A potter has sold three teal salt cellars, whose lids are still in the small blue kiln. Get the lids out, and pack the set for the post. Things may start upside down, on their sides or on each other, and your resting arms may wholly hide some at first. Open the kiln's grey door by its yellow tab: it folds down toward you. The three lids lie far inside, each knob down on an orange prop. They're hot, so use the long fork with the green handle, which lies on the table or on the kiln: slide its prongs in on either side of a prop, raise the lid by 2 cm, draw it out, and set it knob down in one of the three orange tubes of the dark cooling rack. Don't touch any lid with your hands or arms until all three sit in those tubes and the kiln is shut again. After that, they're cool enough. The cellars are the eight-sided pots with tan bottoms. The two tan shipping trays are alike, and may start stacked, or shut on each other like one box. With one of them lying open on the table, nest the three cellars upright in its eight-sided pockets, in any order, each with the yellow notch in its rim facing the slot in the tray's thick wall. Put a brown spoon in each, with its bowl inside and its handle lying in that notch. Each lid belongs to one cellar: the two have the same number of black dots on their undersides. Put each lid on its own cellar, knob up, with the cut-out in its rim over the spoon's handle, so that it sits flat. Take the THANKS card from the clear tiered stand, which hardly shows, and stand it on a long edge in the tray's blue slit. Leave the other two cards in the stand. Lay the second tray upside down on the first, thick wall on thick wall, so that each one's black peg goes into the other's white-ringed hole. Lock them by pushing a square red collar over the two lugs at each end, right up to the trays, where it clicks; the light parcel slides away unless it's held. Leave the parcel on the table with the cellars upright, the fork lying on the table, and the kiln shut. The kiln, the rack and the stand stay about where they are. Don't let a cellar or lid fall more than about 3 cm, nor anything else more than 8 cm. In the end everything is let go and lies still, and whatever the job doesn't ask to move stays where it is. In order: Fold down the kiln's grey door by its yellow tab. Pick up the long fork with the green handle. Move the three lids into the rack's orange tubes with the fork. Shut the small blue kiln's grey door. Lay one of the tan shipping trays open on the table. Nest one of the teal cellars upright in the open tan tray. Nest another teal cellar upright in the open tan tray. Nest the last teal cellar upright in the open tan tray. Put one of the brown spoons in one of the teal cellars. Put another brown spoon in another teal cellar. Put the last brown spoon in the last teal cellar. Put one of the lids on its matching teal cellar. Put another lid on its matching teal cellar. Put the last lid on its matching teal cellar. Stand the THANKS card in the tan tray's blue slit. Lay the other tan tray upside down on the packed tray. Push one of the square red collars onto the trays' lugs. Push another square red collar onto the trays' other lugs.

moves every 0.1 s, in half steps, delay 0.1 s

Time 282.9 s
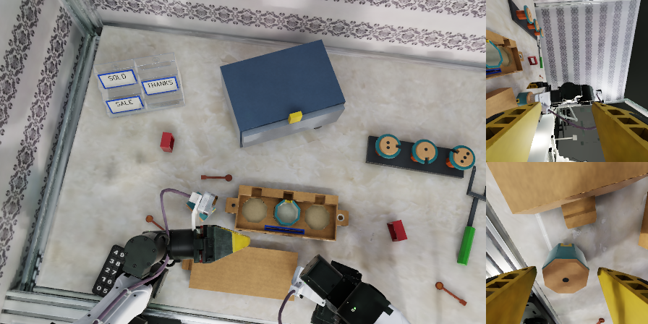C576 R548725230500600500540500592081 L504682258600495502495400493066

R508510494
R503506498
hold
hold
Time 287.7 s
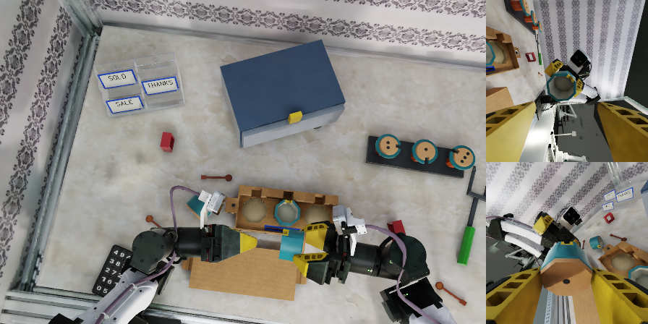C576 R524684255403511520522570568058 L507682257600495497495400495081

R486472488516492508490
R489472489518492506490
R489472489518492506490
R489472489518492506490
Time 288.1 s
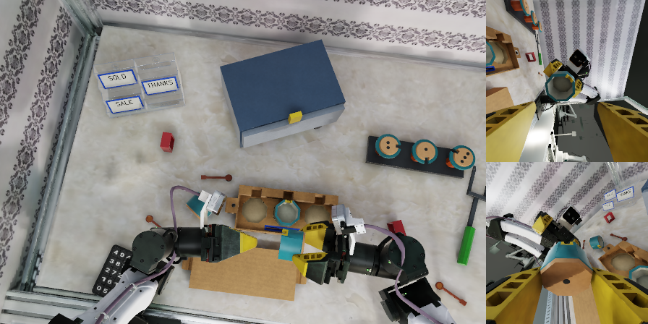C576 R524684256403511520522570568058 L507682257600495497495400495081

R489472489516492508490
R491476489515494506490
R494482492511496504490
R496488495507498502490
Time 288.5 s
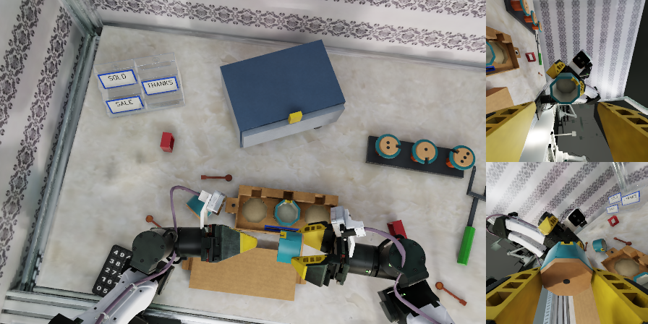C576 R523682254402507518518566573058 L507682257600495497495400495081

R499494498
R500496500
hold
hold
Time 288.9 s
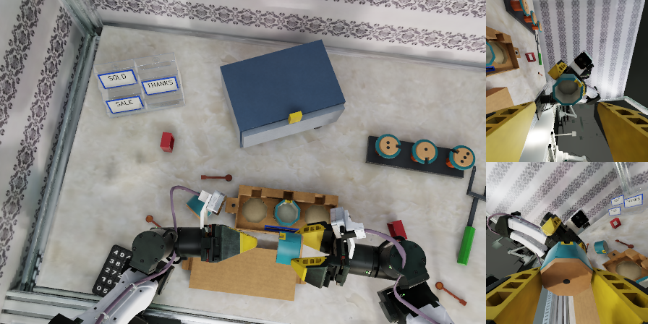C576 R523681254402506517517565574058 L507682257600495497495400494081

hold
L516498498502506499500
L532494492503510498500
L541494491503514498500
L538494490503512498500
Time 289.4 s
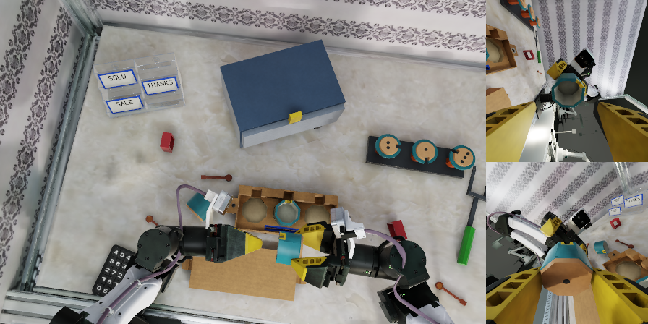C576 R523681254402506517517565574058 L511682256599495491494400494081

L529496498502508499500
L524498499500506500500
L520498499
L517502499500504500500
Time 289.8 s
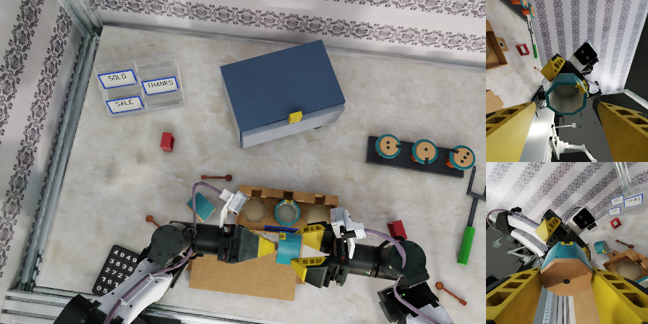C576 R523681254402506517517565574058 L516681254599494485493400493081

L514504502
L514504504498502501500
L517500502
L514500502500502500500
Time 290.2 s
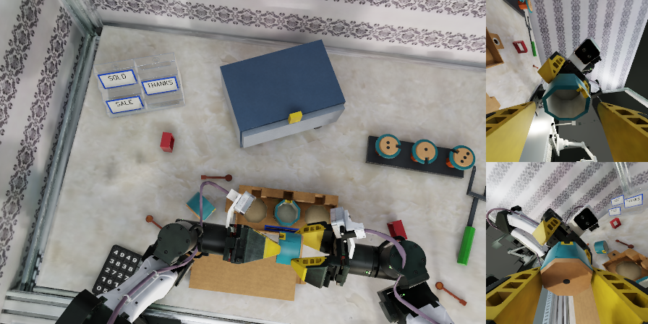C576 R523681254402506517517565574058 L518681254598494482493401493081

L508504504
L503506508
L502504506
L501502504
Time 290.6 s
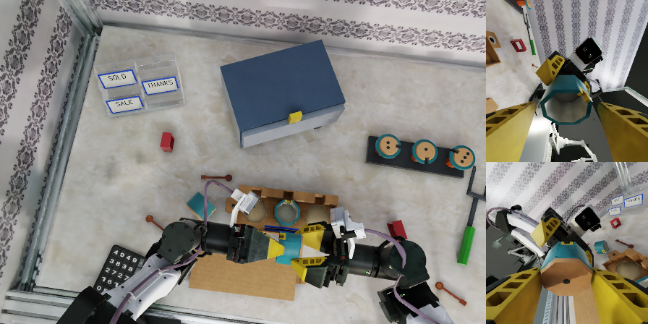C576 R523681254402507517517565574058 L519681254598494481493400494081

L501500504
L501500504
L501500504
L501500504
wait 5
L500502503498498501460
L501502502498500501460
L500502500498500501460
